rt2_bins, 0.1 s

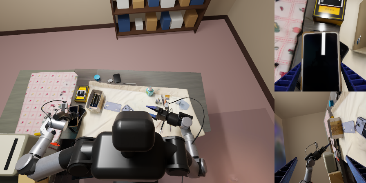R 301 -113 230, 46 88 -12, -17 -4 -98, 103. L 313 494 98, 53 6 -85, 13 -99 0, 82. Camera -27 -39 1243, 43 0 -90, 0 -100 0

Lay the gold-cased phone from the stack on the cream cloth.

0 128 128 128 128 128 128 0 122 123 127 128 128 128 90
